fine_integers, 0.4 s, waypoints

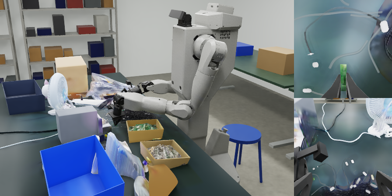R 456 -255 159, 95 -1 -31, -1 -100 1, 89. L 532 -140 13, 9 -26 -96, -96 -29 -2, 8. Camera 966 1699 892, -32 -88 -34, -94 34 0
45579,-25488,15895,25310,17,18402,8909,53151,-13976,1327,23841,-17703,3466,753

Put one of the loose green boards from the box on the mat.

45678,-25389,16092,25310,17,18402,8895,53189,-13995,1137,23731,-17654,3397,244
